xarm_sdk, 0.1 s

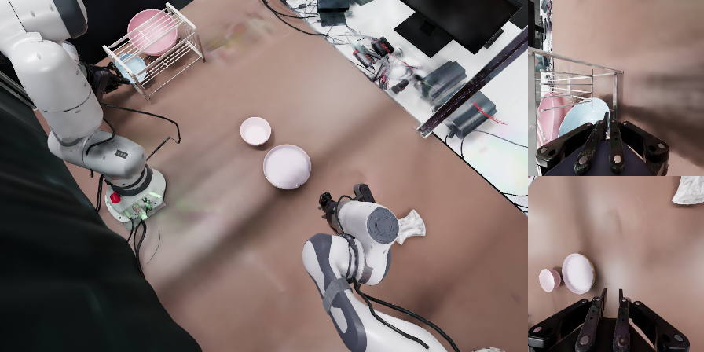R 405 21 148, 7 30 -95, -25 -92 -31, 26. L 186 933 66, 64 -3 -77, -77 -10 -63, 6. Camera 139 4 1053, 21 24 -95, 76 -64 0
right.set_servo_cartesian([404.9, 20.8, 148.0, -162.2, 0.4, -14.8])
right.set_gripper_position(255)
left.set_servo_cartesian([186.0, 933.0, 66.1, -140.4, -4.9, -86.9])
left.set_gripper_position(56)

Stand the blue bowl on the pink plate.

right.set_servo_cartesian([404.9, 21.0, 147.8, -162.1, 0.4, -14.8])
right.set_gripper_position(254)
left.set_servo_cartesian([184.7, 927.7, 74.4, -140.5, 1.7, -84.9])
left.set_gripper_position(0)
